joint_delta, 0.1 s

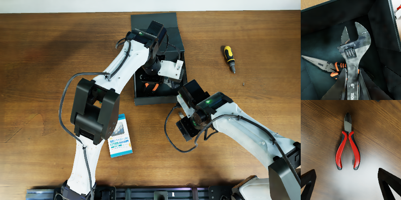R joints 31 89 53 -50 1 2, 230 -111 69, 6 3 -100, 50 -86 0, 85. L joints -27 132 112 -65 18 76, 400 -4 81, -7 -32 -95, -97 23 -1, 16. Camera 23 36 903, 34 0 -94, -1 -100 0

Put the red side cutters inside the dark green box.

R501505503498501502501 L501530482533499511484
